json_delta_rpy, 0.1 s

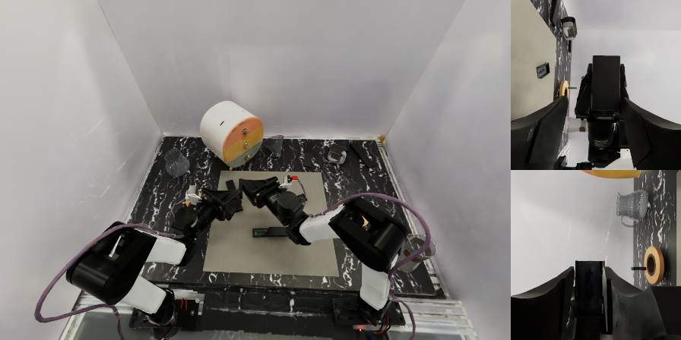R 363 56 180, 82 58 1, 0 1 -100, 33. L 321 92 168, 82 -57 -3, 2 -1 100, 61. Camera -81 8 817, 62 2 -78, -1 -100 -3

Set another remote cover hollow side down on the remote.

{"right": {"position": {"x": 0.8, "y": 0.0, "z": -0.3}, "rotation": {"roll": -0.5, "pitch": 0.0, "yaw": 0.0}, "grip": 0.20}, "left": {"rotation": {"roll": 0.0, "pitch": 0.1, "yaw": -0.1}, "grip": 0.68}}
